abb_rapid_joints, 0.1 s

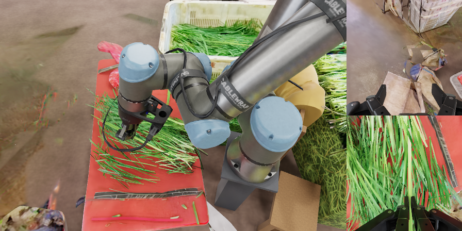R joints -58 -79 -147 -34 85 -139, 364 -317 484, 17 4 -98, 17 98 7, 7. L joints -47 -53 -110 -86 72 41, 369 411 854, 49 -1 -87, -2 -100 -1, 87. Camera 150 -2 1120, 15 -54 -83, -96 -27 1
T_ROB_R: MoveAbsJ [-58.5,-79.1,-147.3,-33.8,85.3,-139.0], vmax, fine, tool0;
T_ROB_R: g_MoveTo 7.2;
T_ROB_L: MoveAbsJ [-46.6,-52.9,-109.6,-86.2,71.9,41.0], vmax, fine, tool0;
T_ROB_L: g_MoveTo 87.3;

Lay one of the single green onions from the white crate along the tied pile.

T_ROB_R: MoveAbsJ [-58.5,-84.8,-149.5,-26.0,85.3,-139.0], vmax, fine, tool0;
T_ROB_R: g_MoveTo 6.7;
